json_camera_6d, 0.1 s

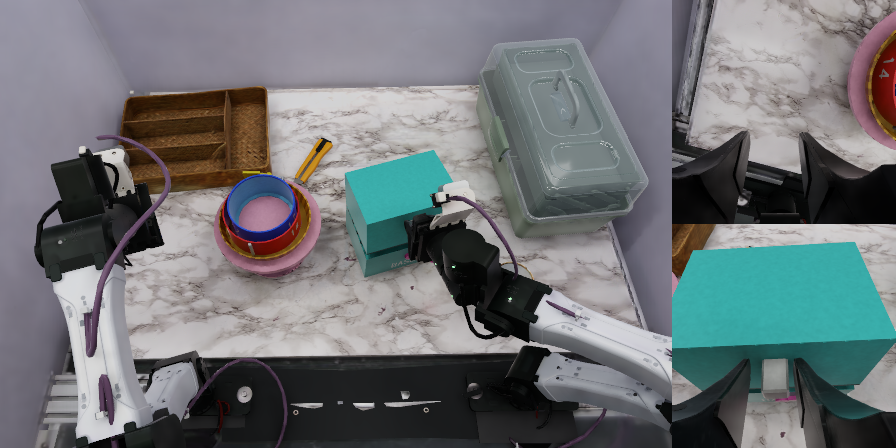R 147 -7 855, -28 -71 65, 96 -24 16, 34. L -330 17 797, -18 -17 97, 96 -25 13, 39. Camera 956, -1 -48 -88
{"right": {"position": [0.147, -0.007, 0.855], "rotation": [-0.040, -0.667, -0.744, 0.959, -0.236, 0.160], "gripper": 0.034}, "left": {"position": [-0.330, 0.017, 0.797], "rotation": [-0.223, -0.953, -0.204, 0.959, -0.253, 0.131], "gripper": 0.039}}

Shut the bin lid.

{"right": {"position": [0.150, 0.007, 0.870], "rotation": [-0.096, -0.703, -0.705, 0.957, -0.261, 0.130], "gripper": 0.034}, "left": {"position": [-0.330, 0.017, 0.797], "rotation": [-0.225, -0.953, -0.205, 0.958, -0.254, 0.131], "gripper": 0.039}}
